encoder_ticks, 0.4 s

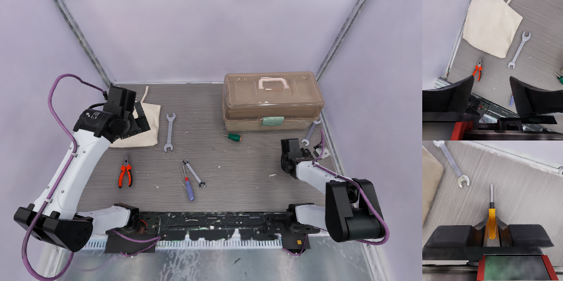R joints 4 74 23 -11 45 61, 243 -384 23, 39 -67 -63, -90 -42 -11, 17. L joints -16 72 79 -64 -28 -31, 282 294 248, 59 31 -75, 42 -91 -5, 90. Camera -112 -5 864, 49 1 -87, 0 -100 -1
2095,2891,2313,1922,2556,2745,17,1869,2867,2942,1320,1732,1697,90

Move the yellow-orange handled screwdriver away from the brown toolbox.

2085,2886,2295,1950,2531,2729,0,1869,2867,2942,1320,1732,1697,90
